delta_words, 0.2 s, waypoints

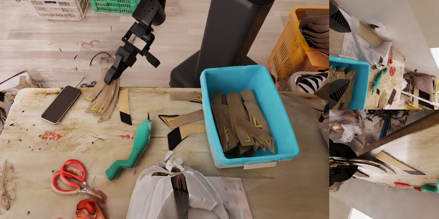R -221 700 482, -59 39 -71, -14 -91 -39, 11. L 335 404 138, -78 57 -26, -30 2 95, 94. Camera 723, 0 89 45, 100 0 0

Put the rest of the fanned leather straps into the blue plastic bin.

R up 3 away 4 tipaway 0 close 11
